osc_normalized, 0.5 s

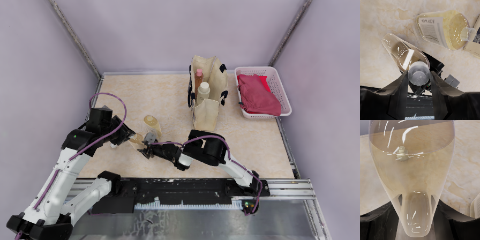R 204 205 49, 38 93 -3, 93 -38 -1, 47. L 202 224 192, 58 -14 -80, 44 -78 45, 30. Camera -111 -22 854, 50 3 -86, 0 -100 -3

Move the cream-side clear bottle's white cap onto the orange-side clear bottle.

[0.000, 0.000, 0.000, 0.000, 0.000, 0.000, 0.97, 0.013, -0.062, 0.005, 0.002, -0.013, 0.020, 1.00]
